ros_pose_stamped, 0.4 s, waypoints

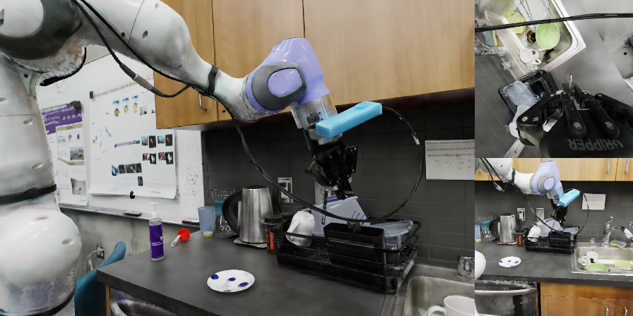R 471 -367 287, 27 -21 -94, -79 52 -34, 18. Camera -170 -551 387, 81 59 -2, 59 -81 -5
pose: {position: {x: 0.4714, y: -0.3667, z: 0.2870}, orientation: {x: -0.466, y: 0.867, z: -0.158, w: 0.072}}
gripper: {position: 0.0180}

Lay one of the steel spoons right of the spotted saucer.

pose: {position: {x: 0.4405, y: -0.2827, z: 0.1943}, orientation: {x: -0.276, y: 0.947, z: -0.014, w: 0.163}}
gripper: {position: 0.0000}
